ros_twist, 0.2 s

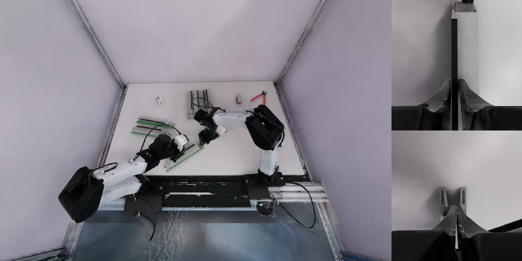R 225 -14 36, -4 7 -100, -86 -51 0, 0. L 177 104 55, 40 -68 -62, -86 -51 0, 7. Camera -145 29 852, 49 -1 -87, -7 -100 -3

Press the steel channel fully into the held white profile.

right_twist: {linear: {x: -0.034, y: 0.078, z: 0.017}, angular: {x: 0.21, y: 0.00, z: 0.05}}
right_gripper: {position: 0.000}
left_twist: {linear: {x: 0.000, y: 0.000, z: 0.000}, angular: {x: 0.00, y: 0.00, z: 0.00}}
left_gripper: {position: 0.000}
